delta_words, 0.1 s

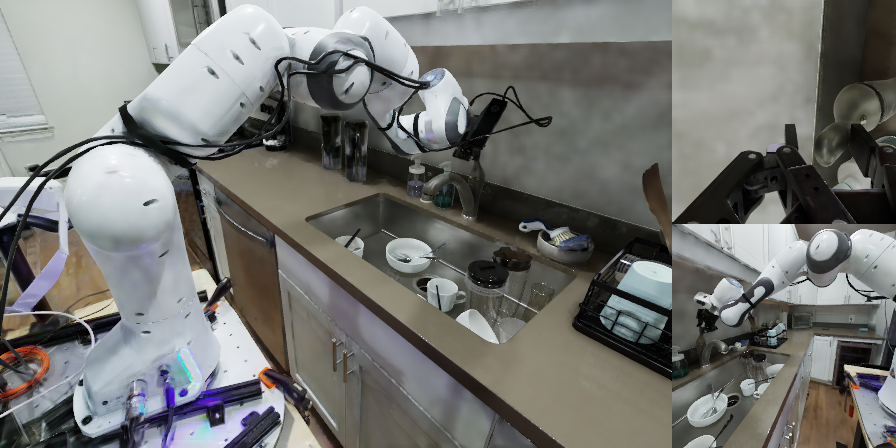R 427 278 991, 61 64 47, -50 77 -39, 43. Camera 513, -1 47 89, 100 2 0

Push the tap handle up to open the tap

R right 12 up 4 away 13 tipaway 1 tipright 1 close 1
